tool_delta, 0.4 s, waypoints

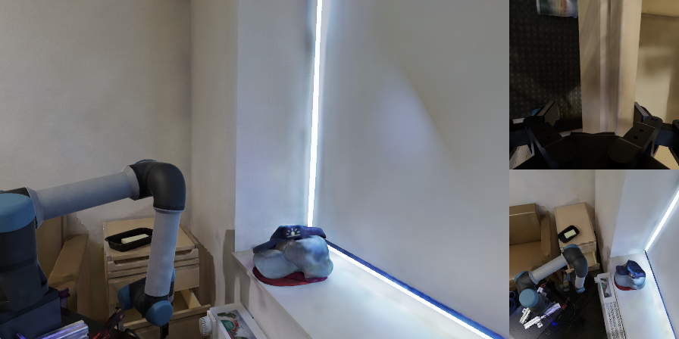R -350 785 1201, -15 93 33, -40 -36 85, 85. Camera 548, 0 13 99, 100 -2 0

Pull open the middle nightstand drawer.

R498478489506501498501
